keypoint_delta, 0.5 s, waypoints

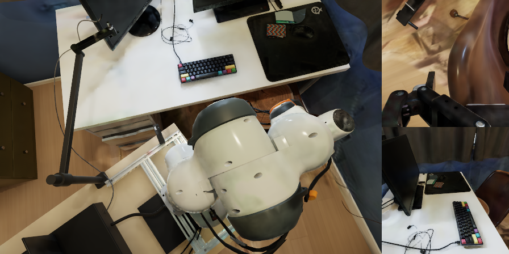R 369 925 133, -9 99 -8, 20 10 98, 87. Camera 1046, -3 97 24, 100 3 0

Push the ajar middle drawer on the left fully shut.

R439469533487471458459508464
